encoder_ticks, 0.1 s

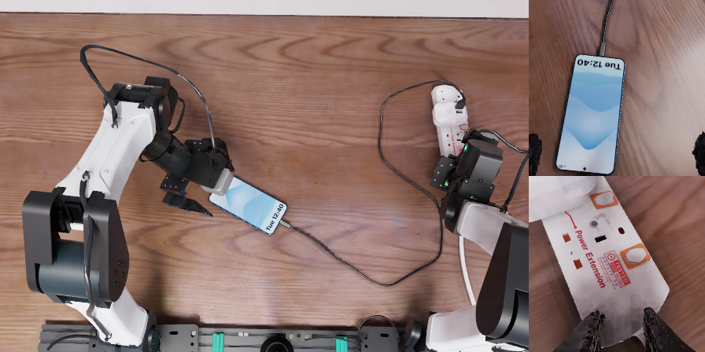R joints -14 96 33 17 8 3, 360 -378 42, 62 -33 -71, -39 -92 8, 23. L joints -7 106 78 -78 39 113, 270 116 135, -27 -58 -76, -91 41 1, 91. Camera 31 29 910, 33 0 -95, 1 -100 0
1884,3140,2425,2238,2142,2082,23,1968,3251,2938,1162,2492,3335,91

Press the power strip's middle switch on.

1875,3086,2421,2245,2157,2078,24,1968,3251,2938,1162,2492,3335,92
